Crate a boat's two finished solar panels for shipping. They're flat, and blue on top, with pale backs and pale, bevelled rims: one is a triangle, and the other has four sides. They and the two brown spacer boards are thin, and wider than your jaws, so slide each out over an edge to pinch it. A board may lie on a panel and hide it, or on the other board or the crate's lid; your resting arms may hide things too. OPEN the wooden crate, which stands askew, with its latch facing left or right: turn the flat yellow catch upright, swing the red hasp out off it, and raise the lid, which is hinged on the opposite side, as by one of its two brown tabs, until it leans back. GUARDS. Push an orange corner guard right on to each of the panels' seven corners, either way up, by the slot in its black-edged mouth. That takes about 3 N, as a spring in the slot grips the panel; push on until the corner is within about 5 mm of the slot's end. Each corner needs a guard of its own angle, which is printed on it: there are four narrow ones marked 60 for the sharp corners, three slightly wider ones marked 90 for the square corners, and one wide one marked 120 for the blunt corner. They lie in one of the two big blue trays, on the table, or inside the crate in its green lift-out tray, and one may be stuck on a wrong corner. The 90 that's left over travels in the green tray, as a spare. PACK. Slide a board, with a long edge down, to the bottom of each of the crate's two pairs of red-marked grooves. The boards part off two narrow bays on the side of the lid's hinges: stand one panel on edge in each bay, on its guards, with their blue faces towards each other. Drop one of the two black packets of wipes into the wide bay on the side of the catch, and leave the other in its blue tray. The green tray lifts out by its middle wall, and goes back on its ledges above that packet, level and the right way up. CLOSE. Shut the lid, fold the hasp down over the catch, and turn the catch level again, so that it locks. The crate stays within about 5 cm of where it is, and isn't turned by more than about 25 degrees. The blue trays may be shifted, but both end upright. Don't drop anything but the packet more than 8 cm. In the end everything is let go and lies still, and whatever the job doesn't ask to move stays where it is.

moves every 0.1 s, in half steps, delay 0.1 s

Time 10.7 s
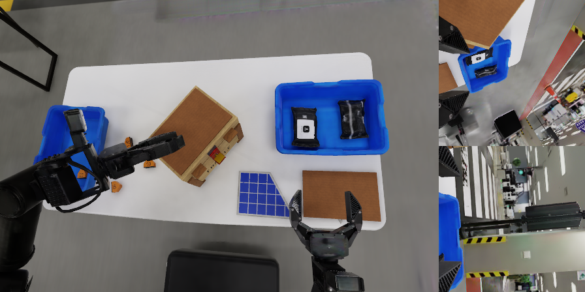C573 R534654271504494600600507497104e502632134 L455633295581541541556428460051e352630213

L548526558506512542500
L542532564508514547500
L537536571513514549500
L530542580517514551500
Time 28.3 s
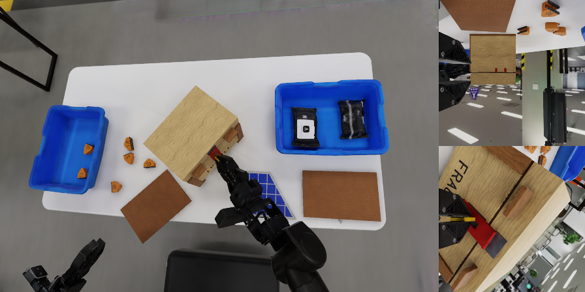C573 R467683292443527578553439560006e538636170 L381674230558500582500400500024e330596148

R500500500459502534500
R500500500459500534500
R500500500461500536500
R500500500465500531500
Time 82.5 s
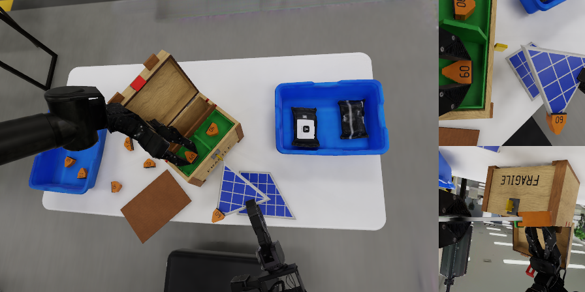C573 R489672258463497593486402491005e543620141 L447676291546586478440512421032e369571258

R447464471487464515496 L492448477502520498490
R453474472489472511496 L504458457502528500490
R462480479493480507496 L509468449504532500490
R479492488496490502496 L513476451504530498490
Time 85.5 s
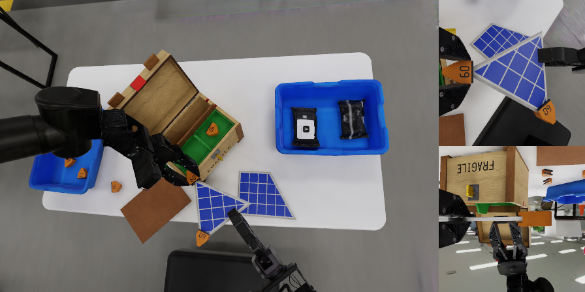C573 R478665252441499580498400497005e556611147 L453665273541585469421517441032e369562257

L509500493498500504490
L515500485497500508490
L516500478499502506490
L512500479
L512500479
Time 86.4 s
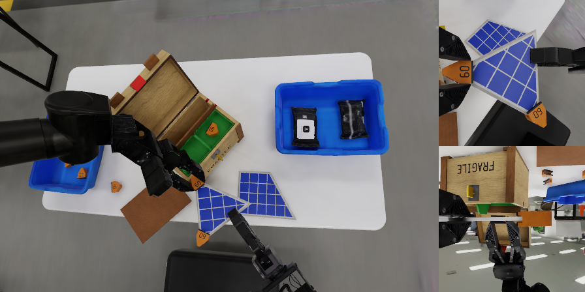C573 R478665252441499581497400497005e556611147 L456665270538587468420513441032e372560258

L505498493
L505498491
L503498494
L504498496
L504498496
L504498496
L504498496
L504498496
L504498496
L504498496
L504498496
L504498496
L504498496
L504498496498500500514
L504498496498500500508
L504498496500500498506
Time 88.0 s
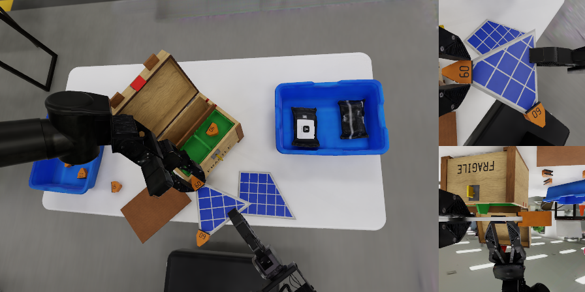C573 R478665252441499581497400497005e556611147 L457664269538587467420513441036e372560258

L492504505
L490506505
L492504505
L482488520
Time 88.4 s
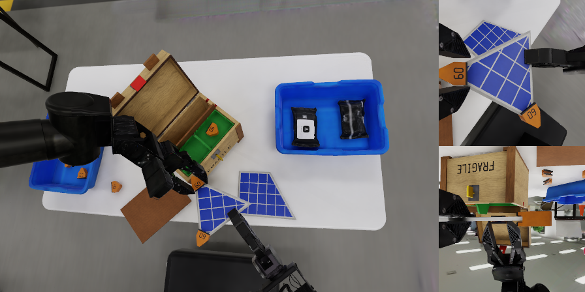C573 R478665252441499580498400497005e556611147 L457664268539586467420513441039e371560258

L469472535
L444464545500488502500
L424466543500478502500
L400494529496462502500
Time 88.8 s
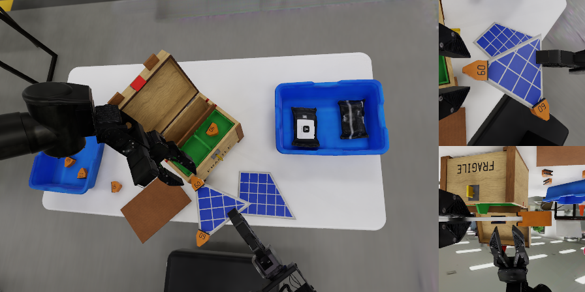C573 R478665252441499580498400497005e556611147 L449659275539587469423512437039e365558255

L387520517494448503500
L380534509492444505500
L382530509494444503500
L384530509494444503500
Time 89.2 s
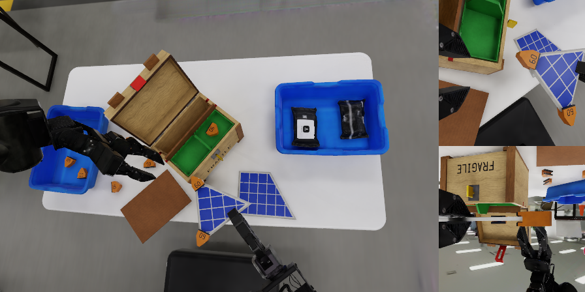C573 R478665252441499580498400497005e556611147 L425663280546587483450509414039e347556245

L382532509494444503500
L385530511494444503500
L383530511494444503500
L385530511494444503500
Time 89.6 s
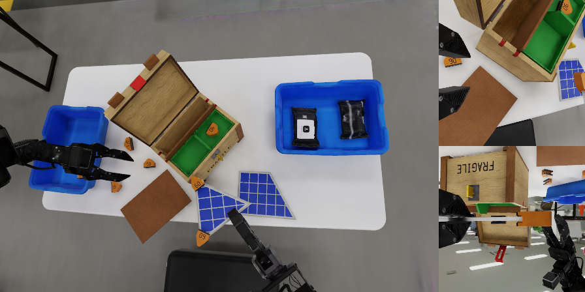C573 R478665252441499580498400497005e556611147 L400670283547588499489504401039e331560231

L385530511494444503500e449538426
L385530513494444503500e457540430
L385530515496444502500
L383530517496444504500
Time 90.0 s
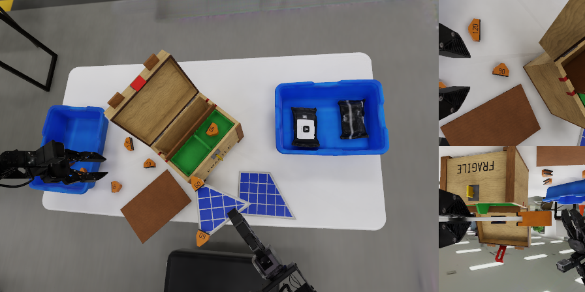C573 R478665252441499580498400497005e556611147 L375677285541590514529501404039e322566217

L383532515494444503500
L381532515496444502500
L379534513496442504500
L380536509494442503500
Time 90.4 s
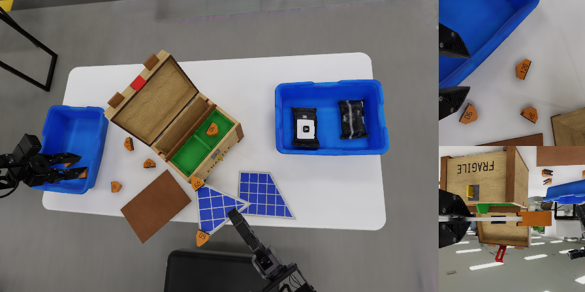C573 R478665252441499580498400497005e556611147 L350684289530592526565500424039e318571209

L381532511494444503500
L388532510494450505500
L400528509494456505500
L424522507496466502500
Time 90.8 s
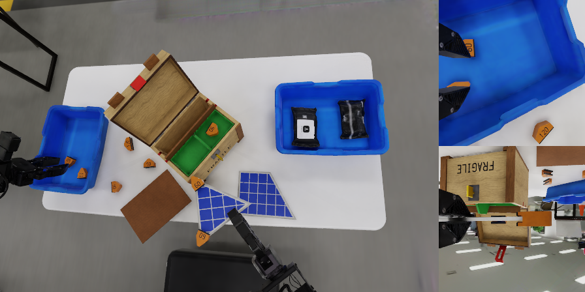C573 R478665252441499580498400497005e556611147 L326690291517593532589499455039e319573210

L440518506498474502500
L470510503498486502500
L492504501
hold
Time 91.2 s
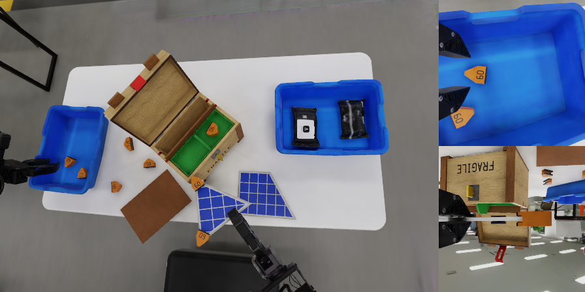C573 R478665252441499580498400497005e556611147 L316693292510594532595501469039e320573214

hold
hold
L503518506500506498506
L505538512500512500506
L505556512498514502500
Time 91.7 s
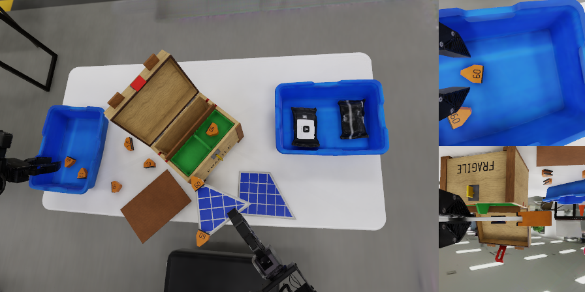C573 R478665252441499580498400497005e556611147 L317695294512594533594500466042e321574217

L507564511498512500500
L505558508498506500500
L502550504
L502528502
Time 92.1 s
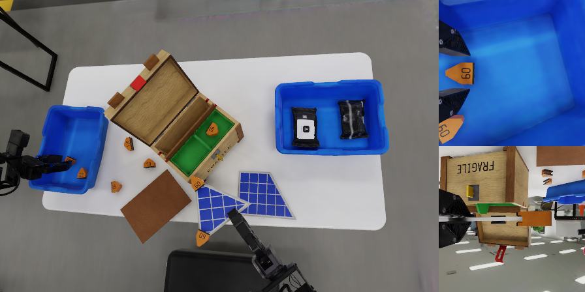C573 R478665252441499580498400497005e556611147 L318706297513594532592500460045e327579226

L502510500
hold
hold
hold
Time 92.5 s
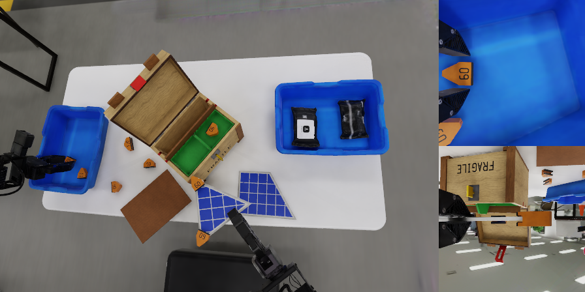C573 R478665252441499580498400497005e556611148 L318708297513594531592500460045e328581228

hold
R488500505503482494496 L502500500500502500460
R477500508509466487496 L502500500500502500460
R476502518512458483496 L500500500500500500466
R467502517514452481496 L500500498500500500469
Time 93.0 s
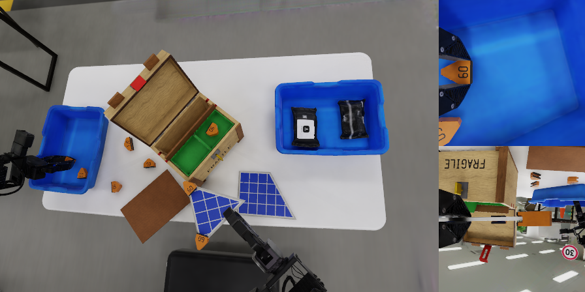C573 R474665252428500569493401493005e560611154 L318708297514594531592500460032e328581228

R470500521516450480496 L497474490500502500469
R470498523516452480496 L494450482500502500469
R470498523516452480496 L521430486505516506490
R470496523514452481496 L555422489507532511490
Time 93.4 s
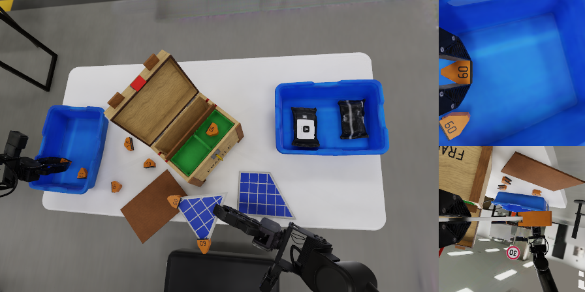C573 R466666254408507538484404479005e562614172 L318702294513594530590501457032e325577223

R468496527514452481496 L588418496509544513490
R466494527516452482496 L598418499511552515490
R466492527516452482496 L606422498511554515490
R466494523514452483496 L604426496509552515490
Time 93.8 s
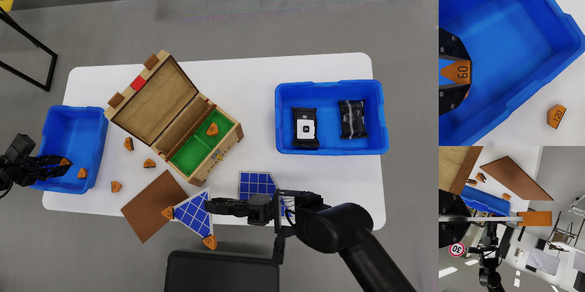C573 R459667256402519503481409463005e558618192 L334687291512595530570513430032e319570211

R464492523514452483496 L604432496509552515490
R464494521514450483496 L604436496511554515490
R464494521514450483496 L602442490510554517490e502480504
R464496519514450481496 L599446489508554517490
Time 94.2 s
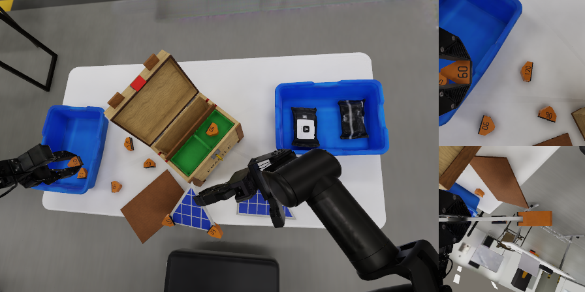C573 R453667259410533471486416447005e547617216 L355674289513594531537525410032e318567208

R469498517512456483496 L602450490510554517490
R475500514511464485496 L597454489510554519490
R487502509505482491496 L599460487508554519490
R494498505 L599464487508554517490
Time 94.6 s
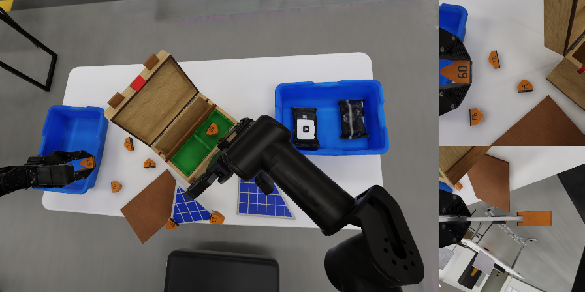C573 R447667262426546450494422437005e536611233 L375664287512594532497533406032e323556215

L599470487508556517490
L597472487508556519490
L599476485508554519490
L599480485508554517490
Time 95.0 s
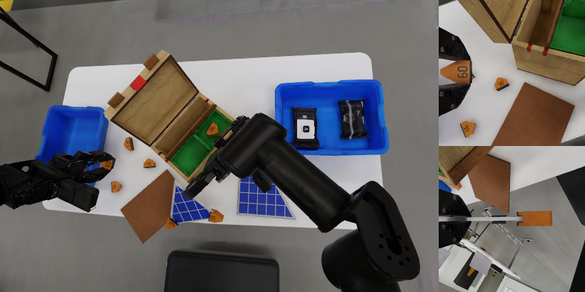C573 R447667262427546450494422437005e534610234 L395658284512594532456534417032e334544228

L599484485508556517490
L597486487508554517490
L599490485508554519490
Re501490506 L599494487508554519490
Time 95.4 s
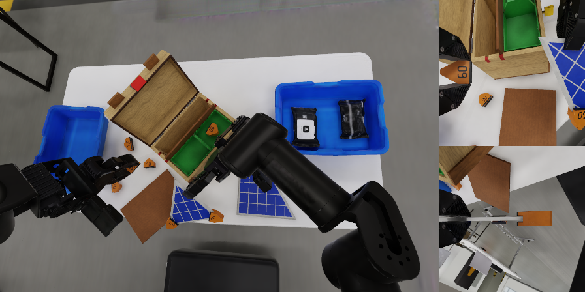C573 R447667262427546450494422437005e534610234 L415655281512594533424530443032e351536239

Re503490506 L595498489508552517490e584488538
R504502504 L592500491509550515490e579494531
L573502491507540511490
L556500493505530510490
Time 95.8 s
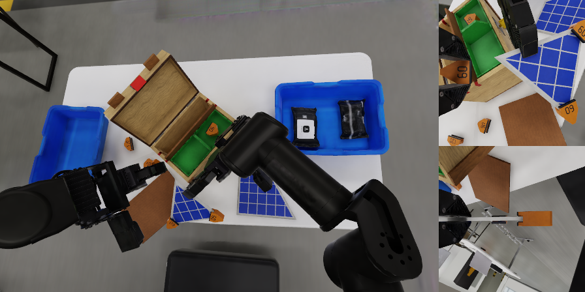C573 R447667262427546450494422437005e535609235 L434655279513593533405522476032e368533246

L528500499503516506490
L510498503
L500498504
hold
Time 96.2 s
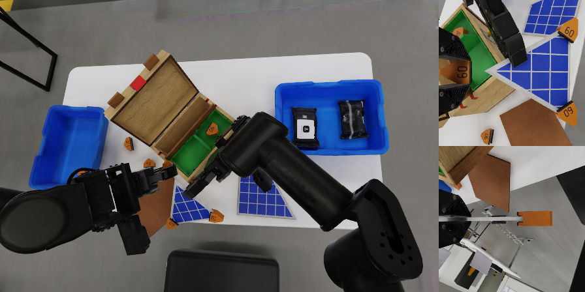C573 R447667262427546450494422437005e535608235 L439655278513594533403519486032e375532248

hold
L505510493502500498490
L509520485
L508516481
L505504491
